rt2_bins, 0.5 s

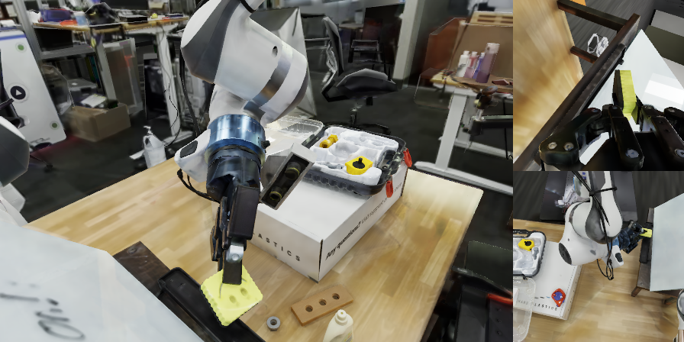R 447 254 253, -48 79 -39, -50 11 86, 14. Camera 276 455 538, 47 -73 -50, -85 -53 -3

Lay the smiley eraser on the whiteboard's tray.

0 128 128 126 128 129 128 246
